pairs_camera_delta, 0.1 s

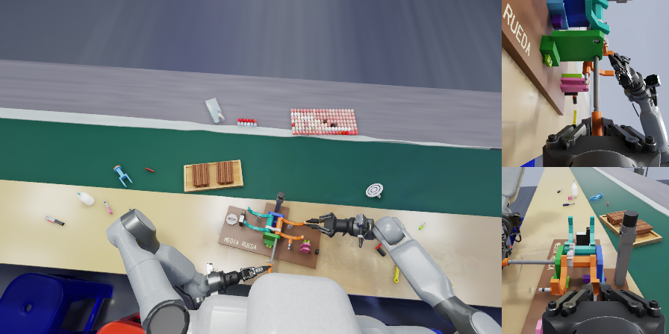R 222 227 1132, -83 4 55, 24 -87 43, 12. L 69 391 1093, 96 -24 14, 2 -45 -89, 16. Camera 1256, 1 -45 -90

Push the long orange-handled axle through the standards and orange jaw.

R: rotation rx=+0.0 ry=+0.0 rz=+0.1 grip=-12 | L: position x=+1 y=-4 z=+1 rotation rx=+0.2 ry=+0.0 rz=+0.0 grip=-16
